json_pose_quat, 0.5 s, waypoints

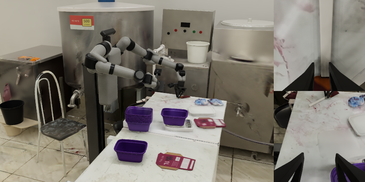R 464 -153 232, 0 81 -59, 100 1 1, 50. L 506 314 20, -13 -11 -99, -64 77 0, 22. Base. Camera 901 -1768 830, -32 88 -34, 94 34 0
{"right": {"position": [0.464, -0.153, 0.232], "rotation": [0.319, -0.626, -0.635, -0.322], "gripper": 0.050}, "left": {"position": [0.506, 0.314, 0.020], "rotation": [0.078, 0.337, -0.938, 0.030], "gripper": 0.022}, "base": [0.000, 0.000, 0.000]}

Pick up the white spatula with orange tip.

{"right": {"position": [0.461, -0.149, 0.236], "rotation": [0.341, -0.620, -0.620, -0.340]}, "left": {"position": [0.504, 0.318, 0.017], "rotation": [0.080, 0.340, -0.937, 0.026], "gripper": 0.000}}
